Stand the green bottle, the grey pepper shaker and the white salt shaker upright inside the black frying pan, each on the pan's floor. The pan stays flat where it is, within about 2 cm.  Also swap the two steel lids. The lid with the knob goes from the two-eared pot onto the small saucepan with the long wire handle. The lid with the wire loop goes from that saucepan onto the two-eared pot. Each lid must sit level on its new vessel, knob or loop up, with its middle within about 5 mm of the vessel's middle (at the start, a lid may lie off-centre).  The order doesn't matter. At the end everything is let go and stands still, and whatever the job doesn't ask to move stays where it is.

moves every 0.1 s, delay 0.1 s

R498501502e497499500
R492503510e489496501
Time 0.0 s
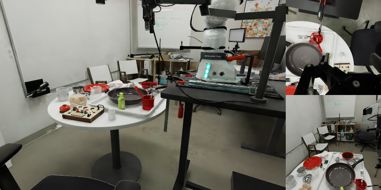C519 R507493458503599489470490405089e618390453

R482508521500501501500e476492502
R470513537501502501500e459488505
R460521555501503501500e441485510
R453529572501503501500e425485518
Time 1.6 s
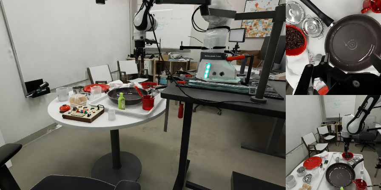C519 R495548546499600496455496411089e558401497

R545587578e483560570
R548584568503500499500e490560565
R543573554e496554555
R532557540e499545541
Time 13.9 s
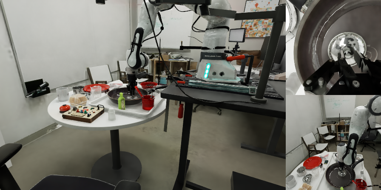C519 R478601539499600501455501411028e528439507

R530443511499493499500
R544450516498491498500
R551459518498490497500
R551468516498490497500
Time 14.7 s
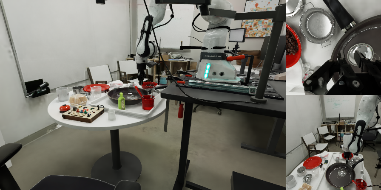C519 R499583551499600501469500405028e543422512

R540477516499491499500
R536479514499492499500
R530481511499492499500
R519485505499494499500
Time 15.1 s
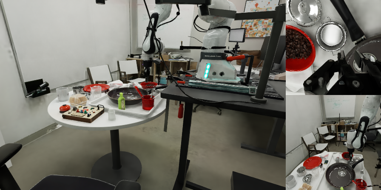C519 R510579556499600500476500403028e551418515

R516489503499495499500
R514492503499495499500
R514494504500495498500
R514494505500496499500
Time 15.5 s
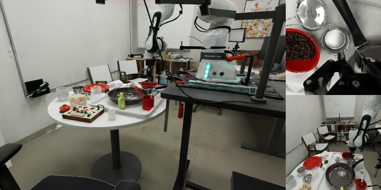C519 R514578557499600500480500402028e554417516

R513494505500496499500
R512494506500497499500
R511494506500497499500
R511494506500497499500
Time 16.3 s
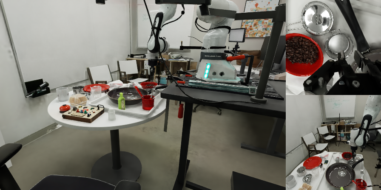C519 R518578560500600500483500401028e556417518

R502494501
R502494501
R502494501
R503495500
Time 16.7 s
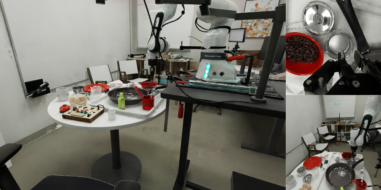C519 R519578560500600500485500401028e557417518

R502497499
R502498498
R500500498
hold
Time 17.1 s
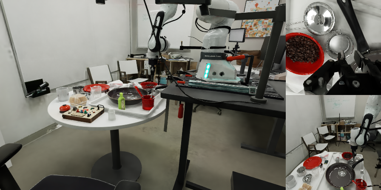C519 R519577560500600500485500401028e558416517

hold
hold
hold
hold
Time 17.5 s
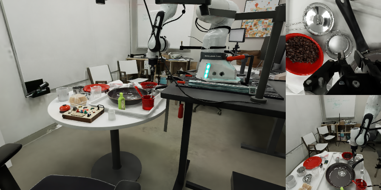C519 R519577560500600500484500401028e558416518

R511505510500499500500
R522509520
R530512527500497500500
R536516533500496500500
R536520536500495501500
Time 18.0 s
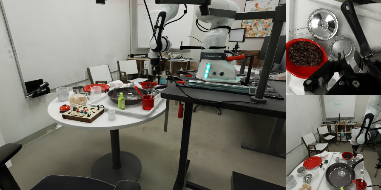C519 R527577565501600500484500401028e562416520

R533522535500495501500
R528530533500495501500
R522537529500495501500
R517540525500495501500
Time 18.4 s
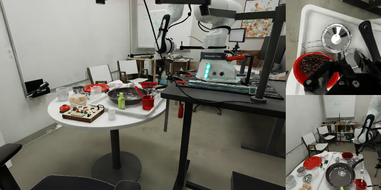C519 R538582573501600499486499401028e567420525

R509534518501496501500
R502534514501496501500
R498532511502497502500
R496531510502497502500
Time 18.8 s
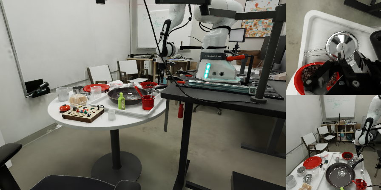C519 R541589575502600497487498401028e568426530

R497530509503497502500
R498528509503497502500
R498524509503497501500
R499522509503497501500
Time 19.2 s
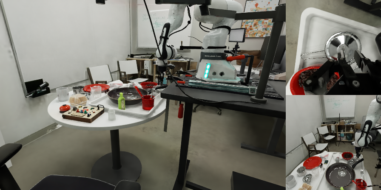C519 R540594575501600497487497401028e568431532

R498520509503497501500
R498520509503497501500
R499520509503497501500
R499518508504497501500
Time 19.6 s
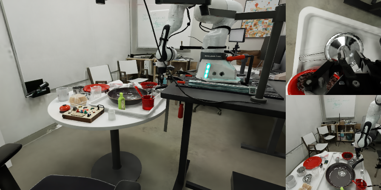C519 R540597576501600497487497401028e567433533

R499516508504496501500
R499513507503496501500
R499511507503497501500
R499510508503497501500
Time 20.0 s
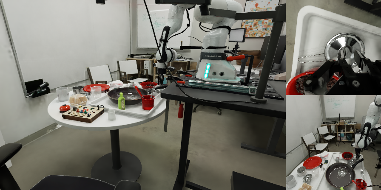C519 R540598576501600497487497401028e567435534

R499510507503497501500
R499510506502497501500
R499508504
R499505502
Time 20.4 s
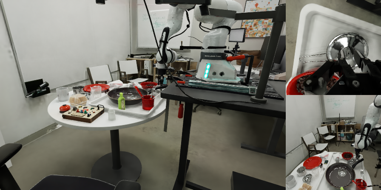C519 R540600577500600499490499401028e566436534

R500501502
hold
R500497500
R500498499
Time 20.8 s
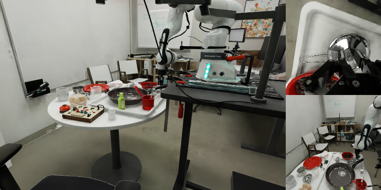C519 R540601578500600500491500400028e566438535

R500498498
R500498498
R500498498
R500498498
R500498498
R500498498
R501498498
R501498498
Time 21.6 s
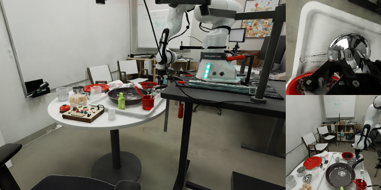C519 R540601578500600500490500400028e566437535

R501498498
R501498499
R501498499
R500498499
R500498499
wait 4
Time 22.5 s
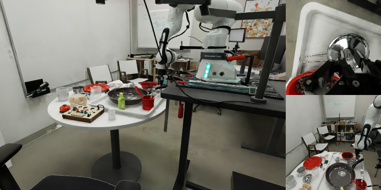C519 R540601577500600500490500400028e566437535

hold
R500500500500500500471
R500500500500500500471
R500500500500500500474
R500500500500500500485
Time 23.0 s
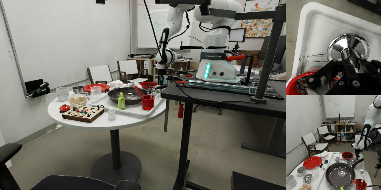C519 R540601577500600500490500400006e566437535

R500500500500500500495
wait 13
R500496500
R500492500
R502491501
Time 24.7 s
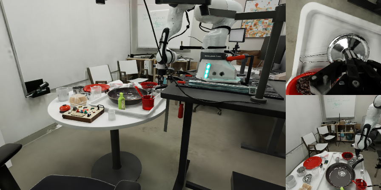C519 R540600578500600500490500400002e566437535

R503490502
R510490506
R516491510
R518488511
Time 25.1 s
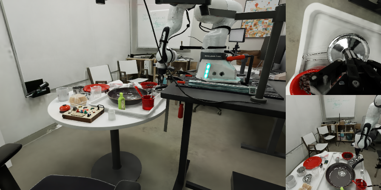C519 R541598579500600501490501400002e567435534

R516485509
R510473505
R504462501
R489460492499506500499
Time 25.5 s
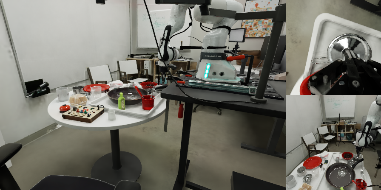C519 R545593583500600501490501401002e570431533

R477462485499512499499
R472470481499516499499
R465481477499518499499
R462489476499519499499
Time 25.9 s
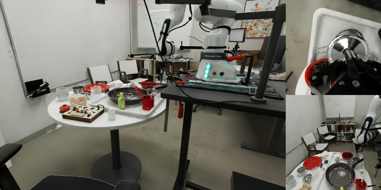C519 R537583579499600501479501402002e567424528

R461495476499520499499
R462498478499520498499
R462500481499521498499
R462500483500521498499
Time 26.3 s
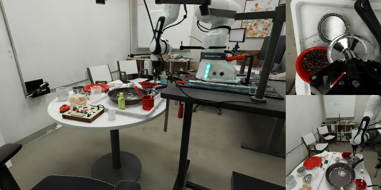C519 R523582571498600500461499408002e559422523

R462506485500521498499
R464512488500521498499
R473514493500517498499
R484524500500512498499
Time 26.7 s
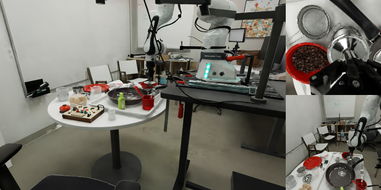C519 R512583564498600500445499416002e552423520

R494531506500507498499
R500534509500505498499
R501531511501504499499
R501526509501503499499
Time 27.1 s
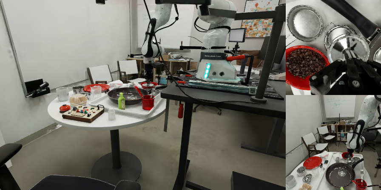C519 R512589563500600498442499418002e548427520

R501521508502503500499
R502518507502503500499
R502516507502503501499
R503514506502503501499
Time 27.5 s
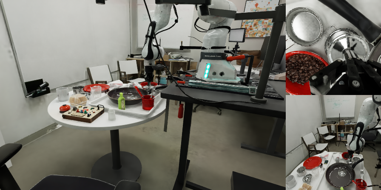C519 R513592563501600498442499419002e547430521

R504514506502503501499
R506513505502502501499
R504511505502502501499
R503510505502502501499
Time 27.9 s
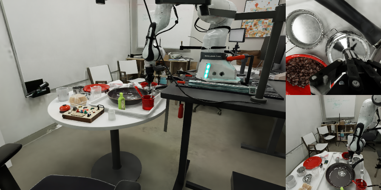C519 R514594563501600498441499419002e547431522

R501508505
R501507505
R501507505
R501507505
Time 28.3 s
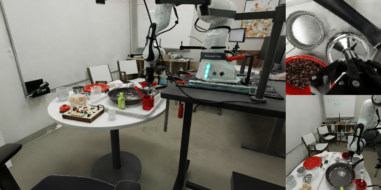C519 R514594563501600498441499419002e547432522

R501507504
R500506503
R499503503
R498501503
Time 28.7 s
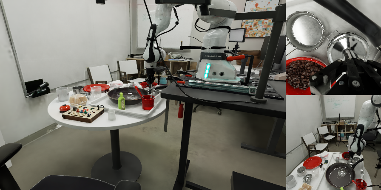C519 R515596563500600499440500420002e547433523

R497500503
R498499502
hold
hold
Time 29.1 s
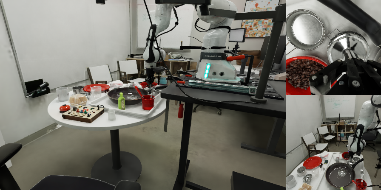C519 R515596564500600500440500420002e547433523

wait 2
R502502498
R503504497
R503506497
R503508498
R501506500
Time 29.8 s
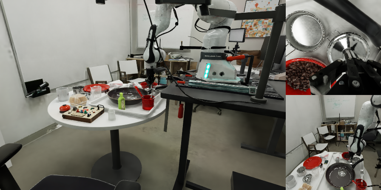C519 R515597563500600499440499420002e547434523

R500504501
R500502502
R500500502
R500500502
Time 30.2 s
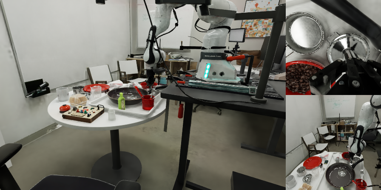C519 R515598563500600499440499420002e547435523

R500499502
hold
hold
hold
hold
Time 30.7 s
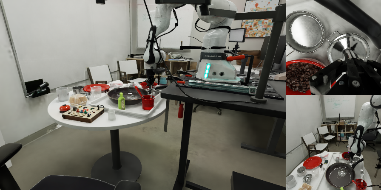C519 R515598564500600500440500420002e547435523

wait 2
R500500499500500500535
R500500499500500500535
R500500499500500500532
R500500499500500500522
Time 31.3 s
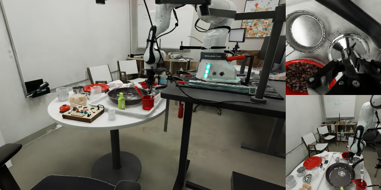C519 R515598564500600500440500420024e547435524

R500500499500500500512
hold
hold
hold
